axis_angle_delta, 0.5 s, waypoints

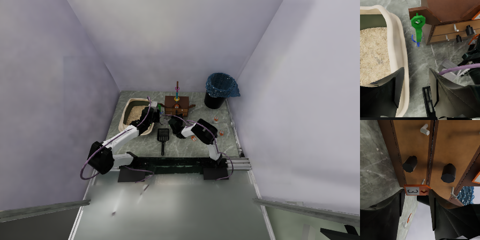R 389 -54 71, 95 -3 -32, 32 -1 95, 46. L 335 150 173, 85 -19 -50, -21 -98 1, 45. Camera -164 2 957, 50 -5 -86, -2 -100 4

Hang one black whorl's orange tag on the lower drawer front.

right position: 0.7 -0.1 -0.5; rotation: -0.73 -0.03 -0.68 1.4; gripper: 3.5
left position: 0.0 0.0 0.0; rotation: 0.51 0.86 -0.03 0.1
